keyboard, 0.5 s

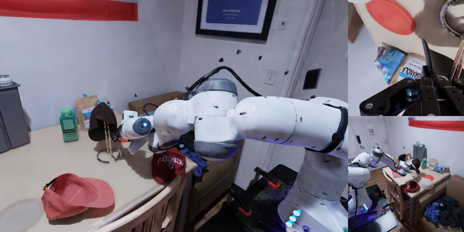R -253 548 908, -46 53 71, -60 41 -69, 2. Camera 691, 3 43 90, 100 -7 0

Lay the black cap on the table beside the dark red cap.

> r5 x2
